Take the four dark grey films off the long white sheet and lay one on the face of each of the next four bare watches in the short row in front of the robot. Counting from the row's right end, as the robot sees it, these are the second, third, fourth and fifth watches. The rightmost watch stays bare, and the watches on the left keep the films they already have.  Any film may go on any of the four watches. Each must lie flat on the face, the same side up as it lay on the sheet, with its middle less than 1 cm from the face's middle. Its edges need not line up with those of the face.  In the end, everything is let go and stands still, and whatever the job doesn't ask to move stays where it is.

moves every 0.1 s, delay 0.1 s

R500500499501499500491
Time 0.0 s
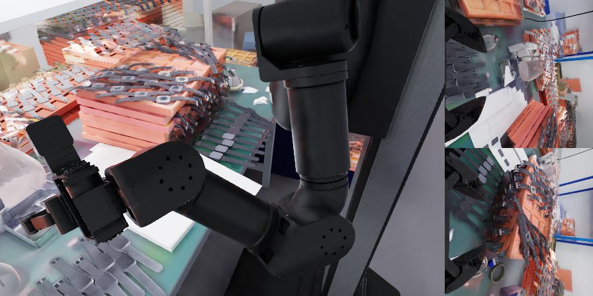C536 R531610554418557501500498600093e621594481 L425611362444558560573500569093e535602342

R499501497501497500491
R498503490504491499484
R496504485508485498487e520484509
R494506477512477497483e526478516
R494510471514472495488
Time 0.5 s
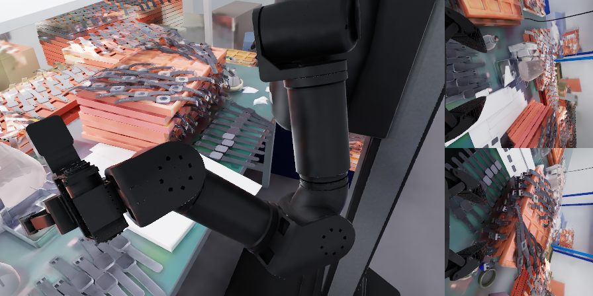C536 R529610548419558490477485596074e625590485 L425611362444558560573500569093e535602342

R493511467515469495483
R492510467516467495488
R492510468516468495483e507483534
R491509468516468496488e504482537
R492509467516467495490
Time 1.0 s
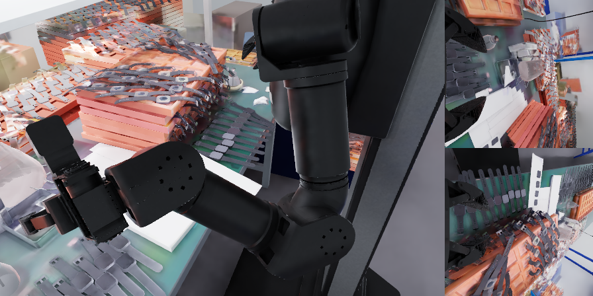C536 R524613531437571467428464559051e629582500 L425611362444558560573500569093e535602342

R492509467517467495495
R491508467517467496500
R490507466517466496500
R490506467517466496500e479473553
R490505467517466497500e473467555
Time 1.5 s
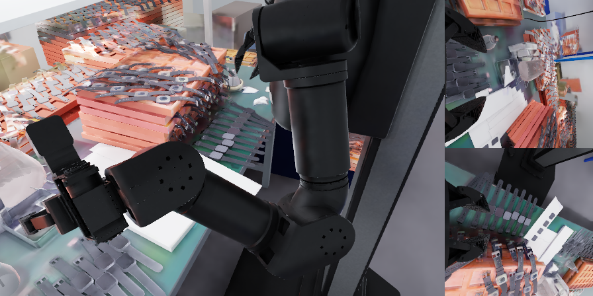C536 R519617515466586463408462495047e621571522 L425611362444558560573500569093e535602342

R492507467518466496500
R491506467518466496500
R490504466515467497500
R496504482510479498500
R500505486513479496500
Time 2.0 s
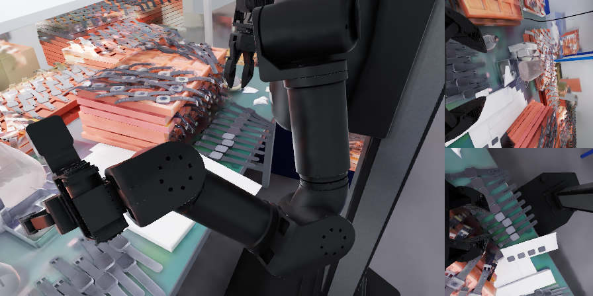C536 R515620500488596476424475439047e598556545 L425611362444558560573500569093e535602342

R494506476516472496500
R483503463517465498500e427575482
R479500465514469500500e429542488
R485499474509478501500
R493500491506489500500
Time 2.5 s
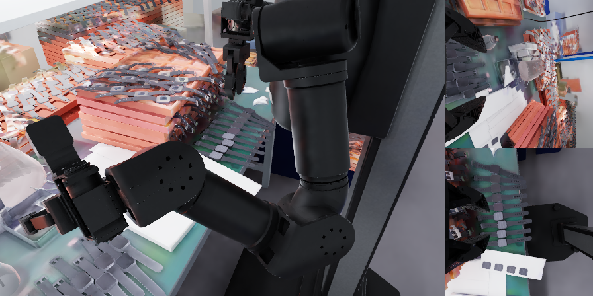C536 R512623489499600498458498409047e577570544 L425611362444558560573500569093e535602342

R497500495503495499500e484488505
Re493490505
hold
hold
hold
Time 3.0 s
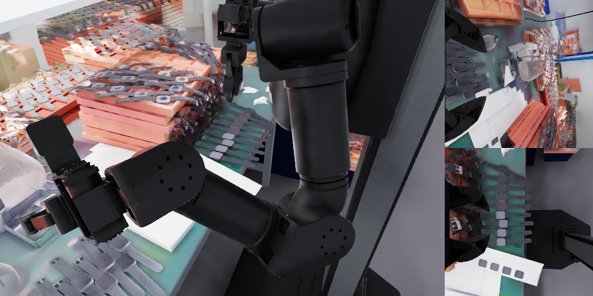C536 R511623487500600500462500407047e569568545 L425611362444558560573500569093e535602342

hold
R499502498
R498503495
R493510483499502500500e486504496
R489517472499504501500e478510491
R486524462500504500500
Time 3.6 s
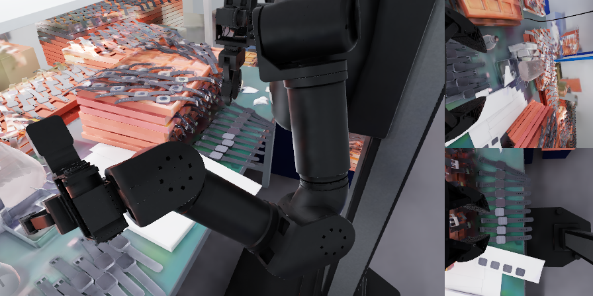C536 R508627482499600500458500409047e564571541 L425611362444558560573500569093e535602342

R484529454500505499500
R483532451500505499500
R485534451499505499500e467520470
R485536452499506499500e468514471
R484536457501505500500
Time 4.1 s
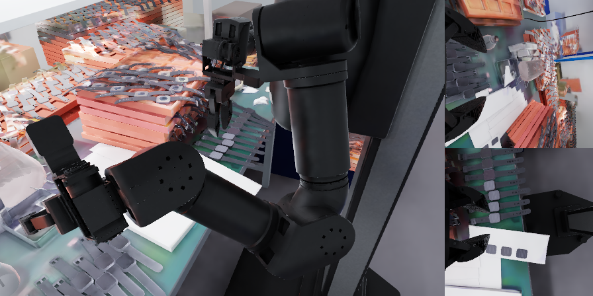C536 R498643458500600499448499415047e550583527 L425611362444558560573500569093e535602342

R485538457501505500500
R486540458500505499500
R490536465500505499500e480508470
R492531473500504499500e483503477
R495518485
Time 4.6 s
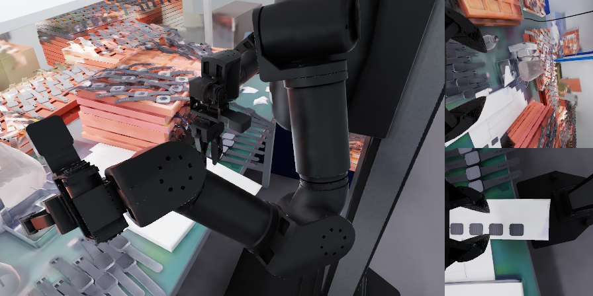C536 R491661440500600500440500420047e540590512 L425611362444558560573500569093e535602342

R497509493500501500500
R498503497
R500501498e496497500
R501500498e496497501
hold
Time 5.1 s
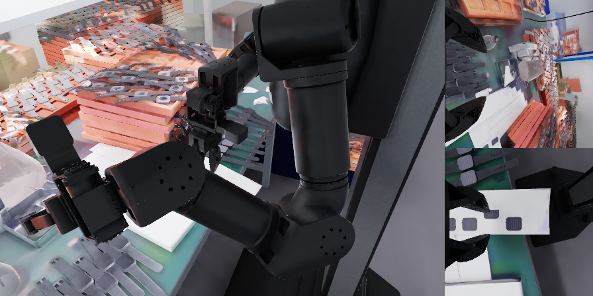C536 R490664438500600500439500421047e538590509 L425611362444558560573500569093e535602342

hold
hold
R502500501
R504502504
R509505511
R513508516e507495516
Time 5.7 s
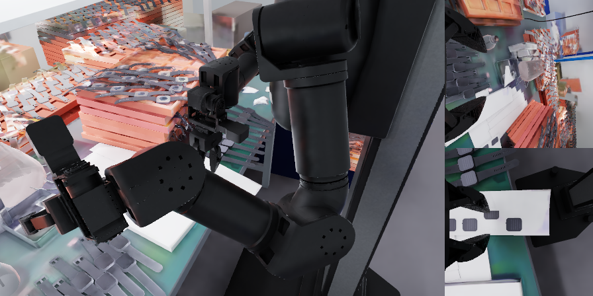C536 R491664440499600499439499421047e538589511 L425611362444558560573500569093e535602342

R512507513e503494514
R507504509
R502501504
R501501502
hold
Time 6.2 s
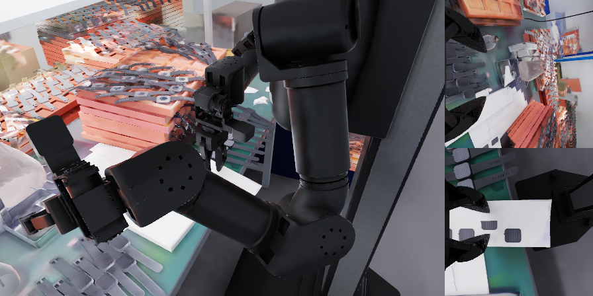C536 R495666443500600500439499421047e540588515 L425611362444558560573500569093e535602342

hold
R500504501
R500507501501499500500
R501507501
R500505500
R500502500
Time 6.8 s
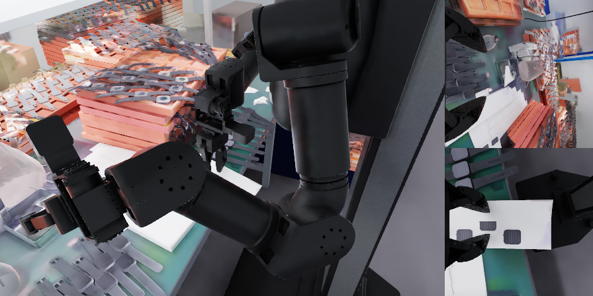C536 R495668444500600500440500420047e540588515 L425611362444558560573500569093e535602342

Re497496502
Re497496502
hold
hold
hold
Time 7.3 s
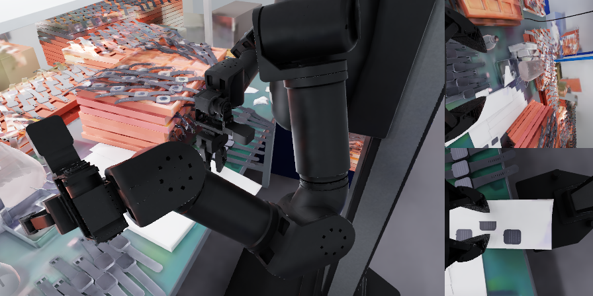C536 R495668444500600500440500420047e539587515 L425611362444558560573500569093e535602342

R500500500500500500494
R500499500500500500494
R500499500500500500480
R500499500500500500482
R501499500500500500489
Re495495503
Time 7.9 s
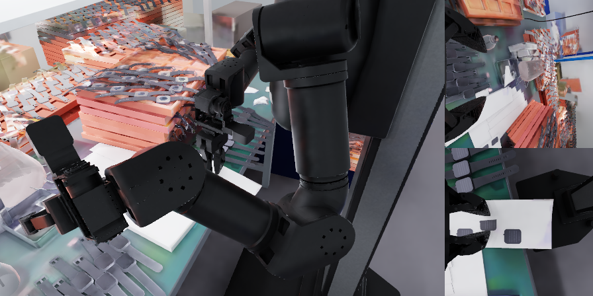C536 R495668444499600500440500420033e539587516 L425611362444558560573500569093e535602342

R500496500e494493504
R500493500
R499493500500500500506
R499495500
R498497500
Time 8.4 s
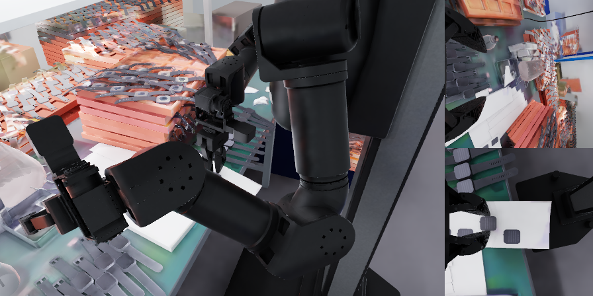C536 R496666443500600501440501420033e538585516 L425611362444558560573500569093e535602342

R498497500
R498498501
R498498500
R498498500
R498498500
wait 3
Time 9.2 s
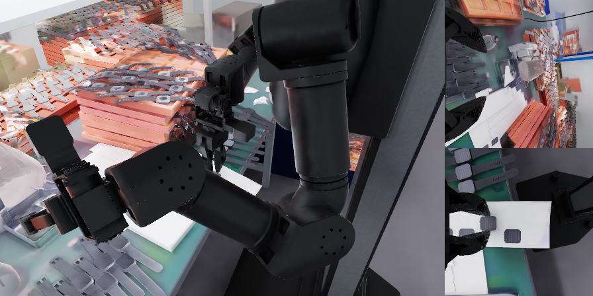C536 R495666443500600500440500420033e538585517 L425611362444558560573500569093e535602342

hold
R500498502
R500496503
R501492516500498500500
R502489528500497500500
R505491546500496501500
R509493556500495501500
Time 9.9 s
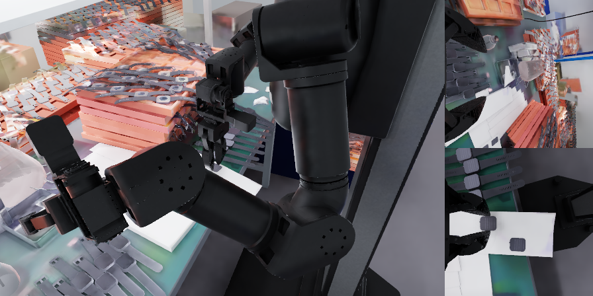C536 R497662454500600499444499417033e543579526 L425611362444558560573500569093e535602342

R513497564501496500500
R514498563500495500500
R518499563500495500500
R519500564501495500500
R520501562501495500500
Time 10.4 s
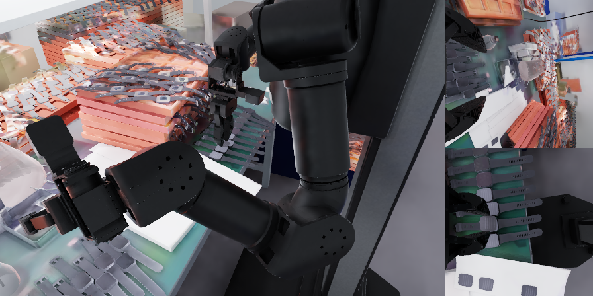C536 R505661486500600499453499412033e559566543 L425611362444558560573500569093e535602342

R521503560501496500500e537479516
R517505549502497500500e530486509
R513505537501498499500
R508503519
R503503512
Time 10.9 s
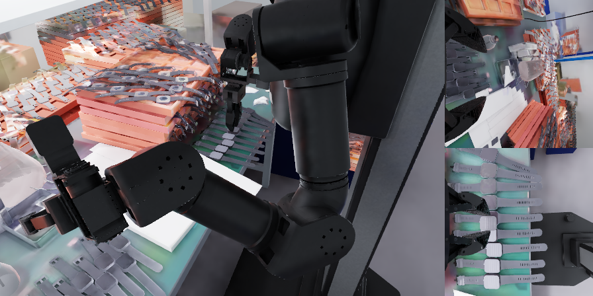C536 R513663507500600500458500409033e571558549 L425611362444558560573500569093e535602342

R500502503
R500501502
hold
hold
R501504502
R500506502
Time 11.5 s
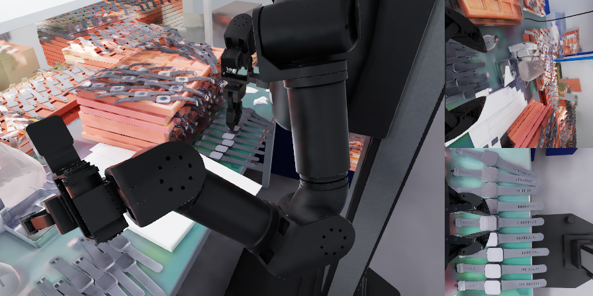C536 R513663508500600500458500409033e572557550 L425611362444558560573500569093e535602342

R501506501
R502505499
R502504499
R502502499
R502502499
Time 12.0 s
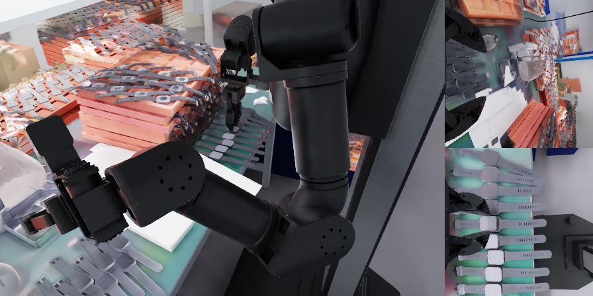C536 R513664508500600500458500409033e572558549 L425611362444558560573500569093e535602342

R502502499
R502501499
hold
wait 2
R500500499500500500514
R500500499500500500514
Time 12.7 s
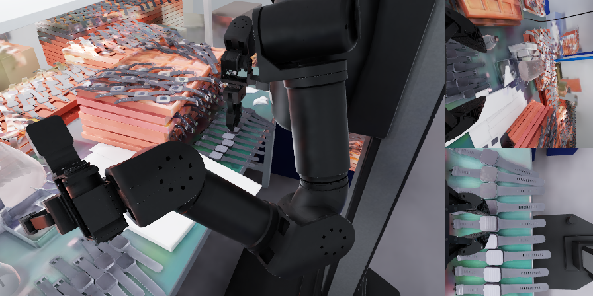C536 R513665508500600500458500409035e572558549 L425611362444558560573500569093e535602342

R500500500500500500511
hold
hold
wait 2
R499498499
R499496497
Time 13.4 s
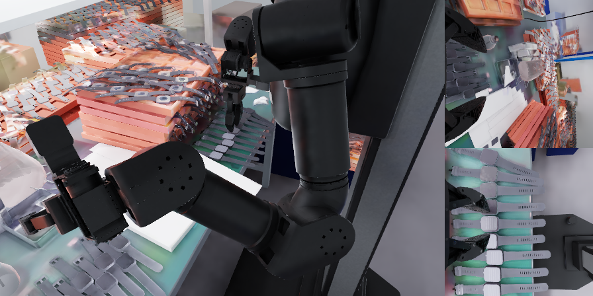C536 R513665508500600500458500409045e571559549 L425611362444558560573500569093e535602342

R493493483500501501500
R487491471500503501500
R480492452499504500500
R475494442499504500500
R472496434498504501500
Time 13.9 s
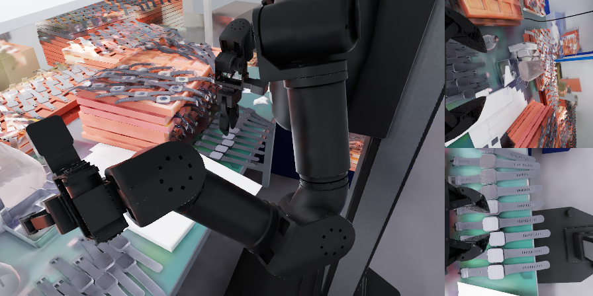C536 R506662492500600501452501412045e562565544 L425611362444558560573500569093e535602342

R471498435499505501500e466539467
R469500436499505500500e465539460
R467501437498506500500
R464504442499506500500
R463507445500506500500
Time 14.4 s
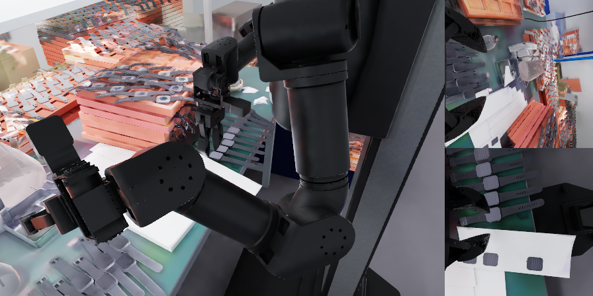C536 R489662460500600500444500417045e544580526 L425611362444558560573500569093e535602342

R469509459500505500500
R476510470500503500500
R485508487
R493505494
R497503500
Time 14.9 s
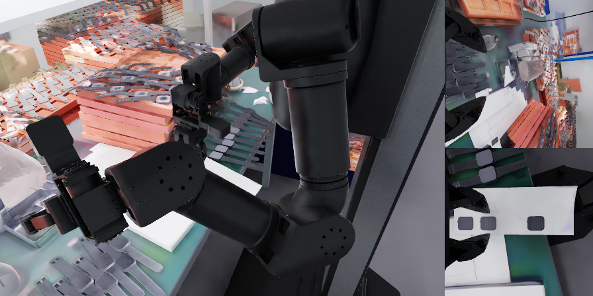C536 R479666446500600500439500421045e533585511 L425611362444558560573500569093e535602342

hold
hold
hold
R499502501
R499505501
R500504501500500500495
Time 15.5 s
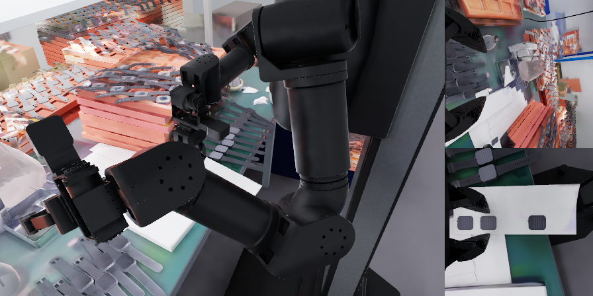C536 R479667446500600500439500421045e533585511 L425611362444558560573500569093e535602342

R500503500500500500495
R500501500500500500481
R501500500500500500483
R501500500500500500490e496495503
Re495494503
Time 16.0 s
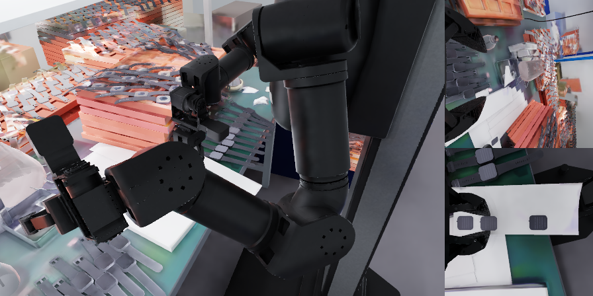C536 R478667446500600499439499421033e533585511 L425611362444558560573500569093e535602342

R501497501
R501493501
R500493500500500500506
R498494500
R498496501
